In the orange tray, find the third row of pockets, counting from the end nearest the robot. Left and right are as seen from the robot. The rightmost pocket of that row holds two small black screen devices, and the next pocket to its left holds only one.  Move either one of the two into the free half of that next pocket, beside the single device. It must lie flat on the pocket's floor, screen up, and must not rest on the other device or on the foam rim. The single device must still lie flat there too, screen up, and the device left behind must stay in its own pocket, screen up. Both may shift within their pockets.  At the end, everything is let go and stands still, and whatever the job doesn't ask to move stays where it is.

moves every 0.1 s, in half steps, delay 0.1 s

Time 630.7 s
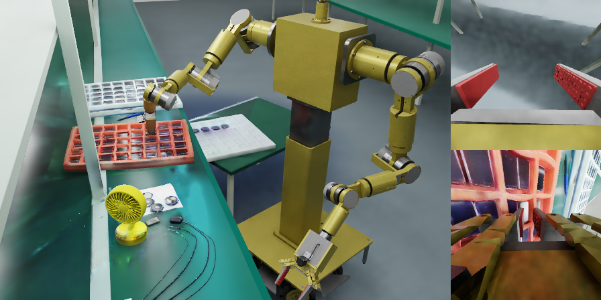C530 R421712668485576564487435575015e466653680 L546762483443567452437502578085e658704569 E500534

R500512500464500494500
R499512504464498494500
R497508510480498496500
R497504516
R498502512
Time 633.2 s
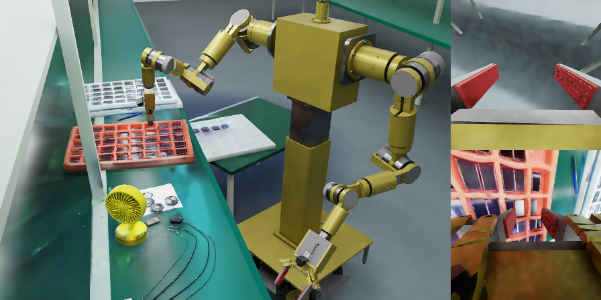C530 R421701669489590542484456589043e460656690 L546762483443567453437502578085e658704569 E500534

hold
hold
hold
hold
hold
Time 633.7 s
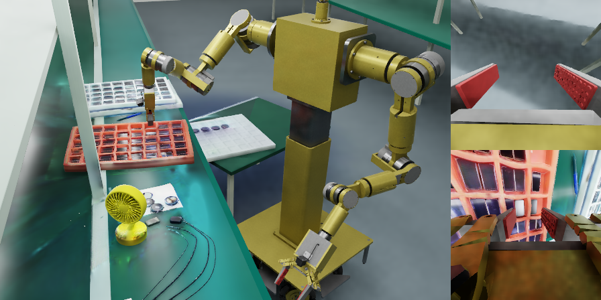C530 R421701669489590542484456589043e460656690 L546762483443567453437502578085e658704569 E500534

hold
hold
hold
hold
hold
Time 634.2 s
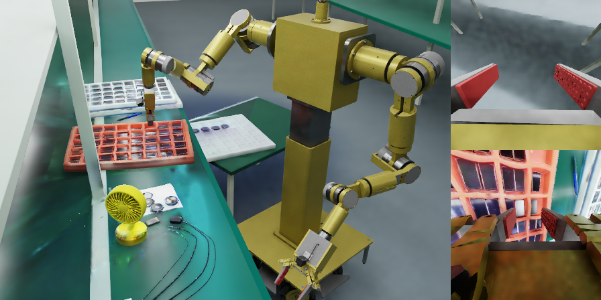C530 R421701669489590542484456589043e460656690 L546762483443567453437502578085e658704569 E500534

done
